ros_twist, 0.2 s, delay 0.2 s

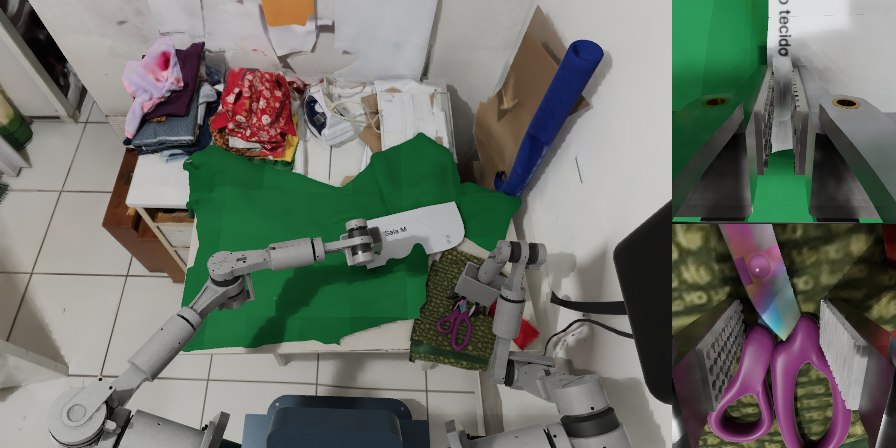R 363 -327 16, -7 3 -100, -43 -90 0, 39. L 503 -65 38, 23 -11 -97, 22 -96 16, 8. Camera -44 -7 1256, 47 2 -88, 3 -100 -1

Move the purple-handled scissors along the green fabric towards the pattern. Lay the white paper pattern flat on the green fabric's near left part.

right_twist: {linear: {x: 0.005, y: 0.004, z: 0.029}, angular: {x: 0.00, y: 0.00, z: 0.00}}
right_gripper: {position: 0.000}
left_twist: {linear: {x: -0.007, y: 0.008, z: 0.033}, angular: {x: 0.00, y: 0.00, z: 0.00}}
left_gripper: {position: 0.000}
